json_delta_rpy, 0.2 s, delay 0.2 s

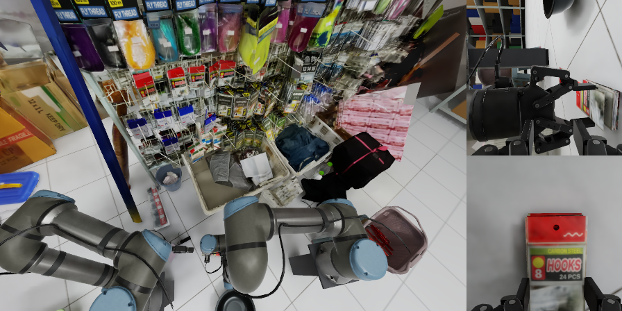R 162 141 32, -2 1 -100, -98 17 2, 59. L 169 230 113, -17 -97 -17, 3 17 -98, 44. Camera 49 112 1250, 53 -16 -84, -16 -98 8

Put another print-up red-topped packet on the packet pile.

{"right": {"rotation": {"roll": 0.2, "pitch": 0.0, "yaw": 0.0}, "grip": 0.58}}
